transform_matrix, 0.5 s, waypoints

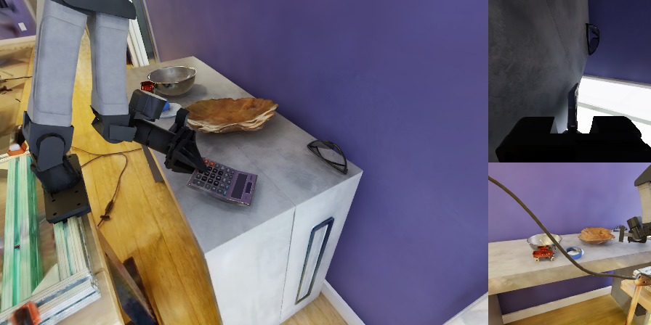R 263 -112 55, 64 -67 -39, 30 -25 92, 11. Camera 118 -530 433, 41 65 -64, 83 -56 -4
matrix: 0.712 0.295 0.637 0.263 0.701 -0.253 -0.666 -0.112 -0.036 0.921 -0.387 0.055; gripper: 0.011

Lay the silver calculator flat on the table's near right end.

matrix: 0.703 0.256 0.663 0.272 0.711 -0.241 -0.661 -0.111 -0.009 0.936 -0.352 0.042; gripper: 0.000
